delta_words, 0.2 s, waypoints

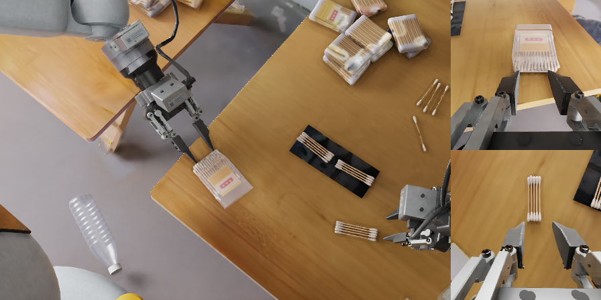R 262 930 251, -46 88 10, 22 0 98, 34. L -42 966 397, 56 49 -67, -77 0 -64, 36. Camera 974, 0 92 38, 100 0 0

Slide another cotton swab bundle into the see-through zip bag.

R left 6 down 12 near 1 tipaway 0 L right 0 close 1
